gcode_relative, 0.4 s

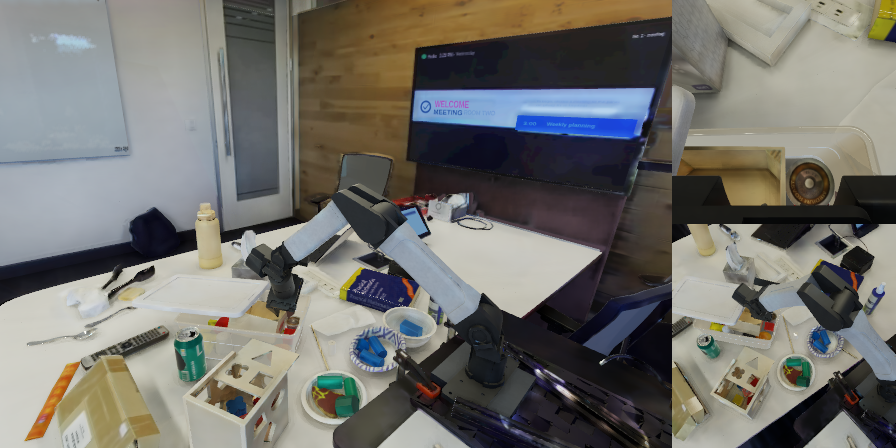R 516 97 83, 45 -44 -78, -78 -61 -11, 28. Camera -168 566 649, 68 -66 -33, -69 -73 3

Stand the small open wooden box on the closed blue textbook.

G91 G1 X1.9 Y0.6 Z-4.9 A0.1 B-0.3 C0.0 S29.7
